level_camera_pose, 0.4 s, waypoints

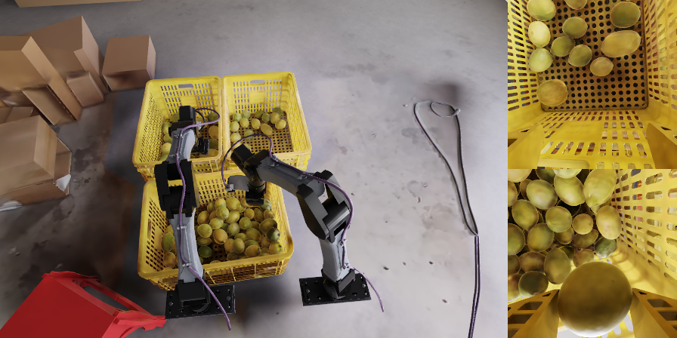R -7 898 467, -5 99 13, 6 -13 99, 51. L -257 899 670, -16 91 38, 99 17 1, 78. Camera 1158, -1 84 54, 100 1 0
R498725367495599513506487599051 L436725417484591538599517501078

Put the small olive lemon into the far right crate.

R507711377496599516506484599024 L450710407490588546599511500078
